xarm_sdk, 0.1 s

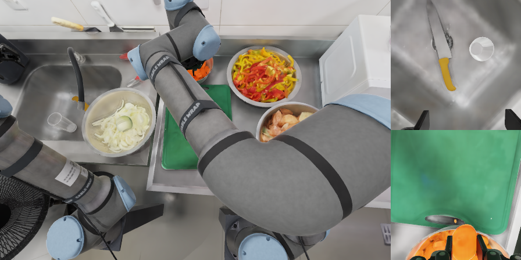R 610 -24 389, 0 0 -100, -20 98 0, 30. L 573 712 408, 0 0 -100, -67 74 0, 88. Camera 152 -118 1020, 32 7 -94, 8 -100 -5
right.set_servo_cartesian([610.3, -24.1, 388.7, -179.8, -0.1, -168.5])
right.set_gripper_position(294)
left.set_servo_cartesian([572.7, 711.5, 407.8, -179.9, -0.2, -138.0])
left.set_gripper_position(850)

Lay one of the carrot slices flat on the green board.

right.set_servo_cartesian([584.9, -29.1, 327.2, -179.7, -0.1, -170.0])
right.set_gripper_position(0)
left.set_servo_cartesian([572.8, 711.4, 407.7, -179.9, -0.1, -138.0])
